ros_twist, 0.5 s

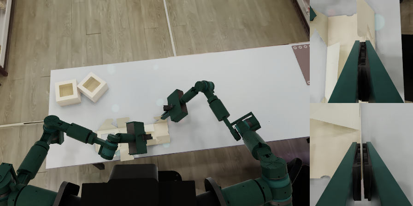R 429 -103 58, -23 57 -79, 97 9 -23, 3. L 295 -24 118, 21 -49 -85, -98 -10 -18, 0. Camera -43 -43 1385, 39 -1 -92, -2 -100 0

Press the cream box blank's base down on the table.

right_twist: {linear: {x: 0.000, y: 0.000, z: 0.000}, angular: {x: 0.00, y: 0.00, z: 0.00}}
right_gripper: {position: 0.000}
left_twist: {linear: {x: 0.029, y: -0.001, z: -0.003}, angular: {x: -0.01, y: -0.02, z: 0.00}}
left_gripper: {position: 0.000}
